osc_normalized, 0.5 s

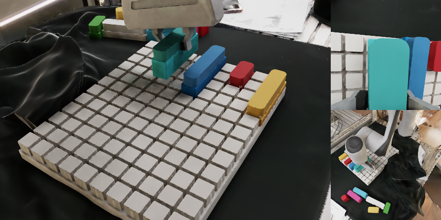R 557 -26 103, -13 -24 -96, 4 -97 24, 32. Camera 73 -330 425, 62 44 -65, 53 -84 -6

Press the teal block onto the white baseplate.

[-0.006, 0.005, -0.045, 0.006, -0.001, -0.036, 1.00]
